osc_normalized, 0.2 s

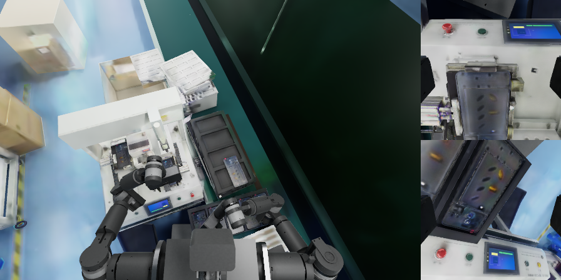R 162 11 167, -18 28 -94, -74 60 32, 86. L 340 213 224, -7 -2 -100, -35 94 0, 86. Camera 60 12 1284, 46 -1 -89, 0 -100 1

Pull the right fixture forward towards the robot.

done
